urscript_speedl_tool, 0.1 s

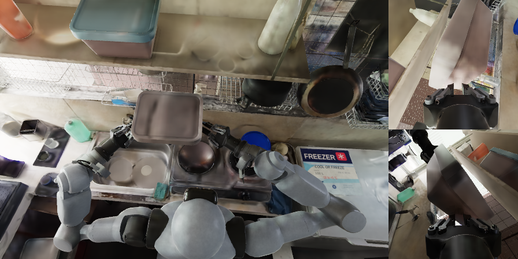R 38 658 441, -79 5 61, 26 -87 41, 20. L -199 656 451, 64 -3 77, 27 95 -18, 19. Camera 1282, 2 85 53, 100 -2 0

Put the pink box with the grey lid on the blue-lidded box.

speedl(in_tool([0.200, 0.174, 0.025, 0.01, 0.15, -0.02]), a=5) # right
rq_move(199) # right
speedl(in_tool([0.058, -0.241, -0.097, 0.08, -0.09, 0.07]), a=5) # left
rq_move(199) # left
